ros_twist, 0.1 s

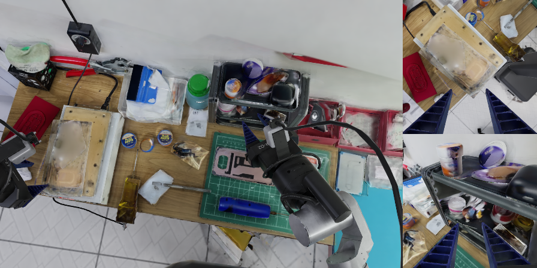R 454 -75 115, 77 54 -35, 57 -82 0, 40. L 256 369 172, 30 -30 -91, -71 -70 0, 57. Camera 168 9 961, 27 3 -96, 13 -99 0

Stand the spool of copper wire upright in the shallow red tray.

right_twist: {linear: {x: 0.025, y: 0.025, z: -0.015}, angular: {x: 0.00, y: 0.00, z: 0.00}}
right_gripper: {position: 0.039}
left_twist: {linear: {x: 0.000, y: 0.000, z: 0.000}, angular: {x: 0.00, y: 0.00, z: 0.00}}
left_gripper: {position: 0.058}
